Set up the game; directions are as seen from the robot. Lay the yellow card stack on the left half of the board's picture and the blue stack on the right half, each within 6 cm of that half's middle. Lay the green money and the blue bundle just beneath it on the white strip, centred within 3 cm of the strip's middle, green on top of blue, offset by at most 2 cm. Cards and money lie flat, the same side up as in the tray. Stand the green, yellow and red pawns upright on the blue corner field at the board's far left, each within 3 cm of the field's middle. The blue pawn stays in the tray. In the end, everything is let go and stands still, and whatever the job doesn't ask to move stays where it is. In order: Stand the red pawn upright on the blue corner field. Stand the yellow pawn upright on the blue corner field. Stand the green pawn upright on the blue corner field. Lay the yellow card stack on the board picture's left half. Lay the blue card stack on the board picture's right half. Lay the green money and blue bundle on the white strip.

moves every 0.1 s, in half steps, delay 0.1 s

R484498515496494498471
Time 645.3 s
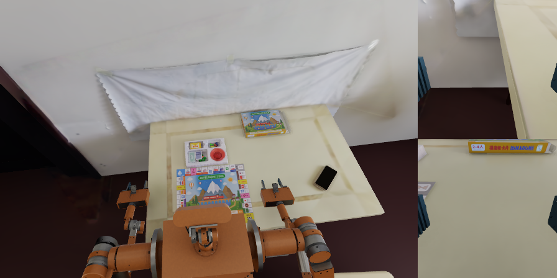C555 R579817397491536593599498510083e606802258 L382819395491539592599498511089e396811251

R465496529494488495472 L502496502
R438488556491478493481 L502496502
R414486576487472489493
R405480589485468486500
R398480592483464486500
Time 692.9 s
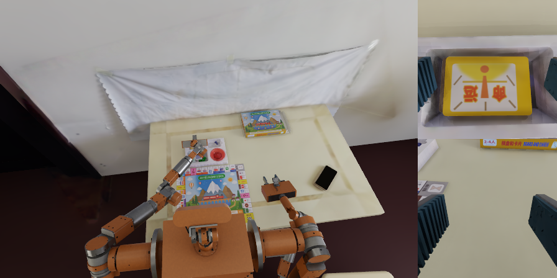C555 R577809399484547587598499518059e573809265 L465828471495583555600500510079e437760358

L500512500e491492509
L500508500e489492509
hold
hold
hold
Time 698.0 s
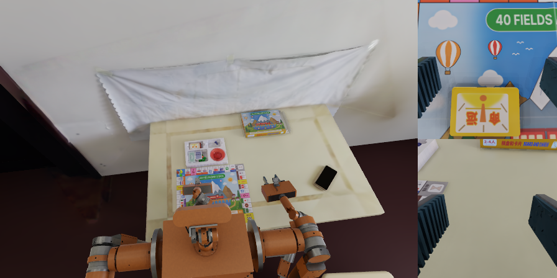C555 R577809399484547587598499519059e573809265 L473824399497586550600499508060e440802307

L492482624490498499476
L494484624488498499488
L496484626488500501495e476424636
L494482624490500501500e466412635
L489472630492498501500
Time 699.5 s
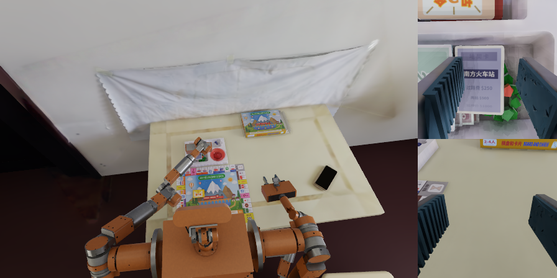C555 R577809399484547587598499519059e573809265 L473826452497594534600500510037e438760358

L500506500
L500510502
L498518502
L498522502
L498518502
L498510500e489494509
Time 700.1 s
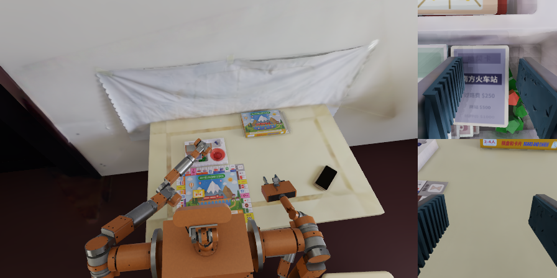C555 R577809399484547587598499519059e573809265 L472830453497594534600500510037e437760359

Le487496509
hold
L502502502
L508502501
L510500501
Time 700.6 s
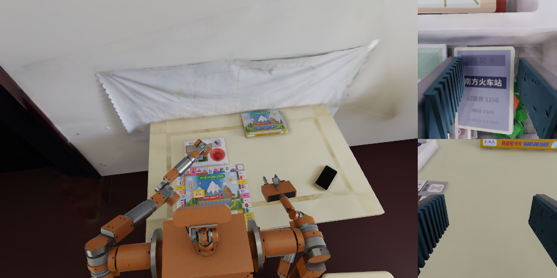C555 R577809399484547587598499519059e573809265 L472831453496594534600500510037e436759360

L508500501
L506500501
hold
hold
hold
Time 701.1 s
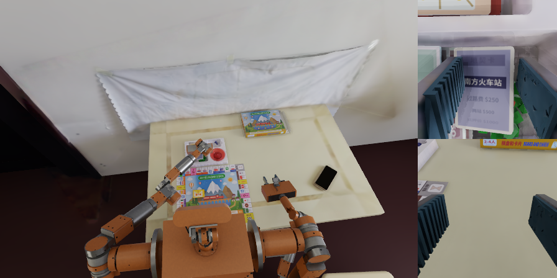C555 R577809399484547587598499519059e573809265 L473831453496594534600500510037e438757360

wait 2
L504502500
L506502501
L506500501
L504496500
L502492500
L499484506e491484511
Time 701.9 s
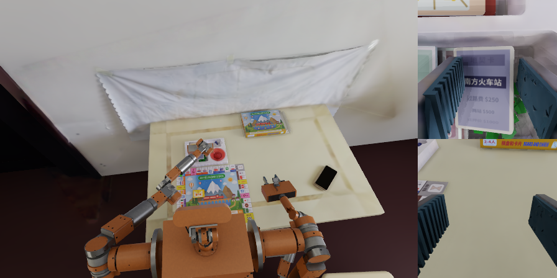C555 R577809399484547587598499519059e573809265 L475830454497594534600500510037e438755361

L495478510e488478515
L487482513500500500515
L487494511500500500515
L492502503500500500508
L498508498
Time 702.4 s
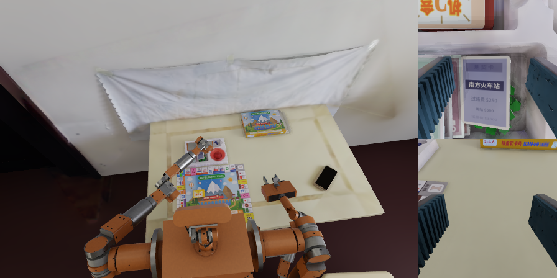C555 R577809399484547587598499519059e573809265 L474827455497594534600499510052e437752362

L500504498
hold
hold
hold
hold
